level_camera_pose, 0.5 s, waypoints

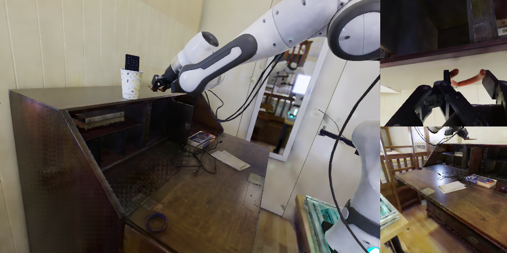R -122 130 853, -51 63 58, -75 1 -66, 49. Camera 421, 5 32 95, 99 -17 0
R470532463449563558425501434049

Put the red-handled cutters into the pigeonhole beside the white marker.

R487533442443567548435500424009
